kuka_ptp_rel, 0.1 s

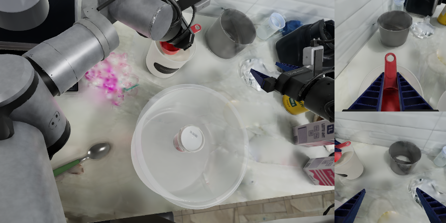R joints 1 -49 -12 -127 -52 61 -85, 434 -309 204, 77 24 -60, 29 -96 -1, 103. L joints -68 30 -52 -65 84 40 118, 543 -85 170, 35 -72 -60, -89 -45 2, 27. Camera 152 196 708, 26 -33 -91, -8 -94 32

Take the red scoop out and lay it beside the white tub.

L: PTP_REL {A1 -0.23, A2 0.13, A3 0.16, A4 -0.26, A5 -0.12, A6 0.15, A7 -0.27}
L: GRIP(0.0)
